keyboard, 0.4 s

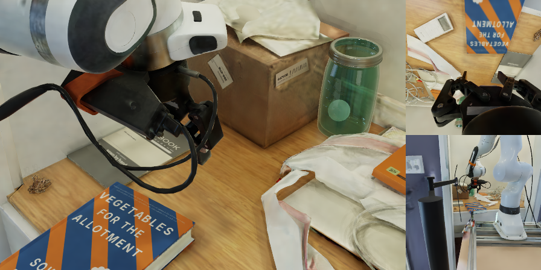R -34 446 619, 15 97 19, -78 0 62, 88. Camera 574, 0 57 82, 100 0 0

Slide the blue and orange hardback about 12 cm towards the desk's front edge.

> f1 x1
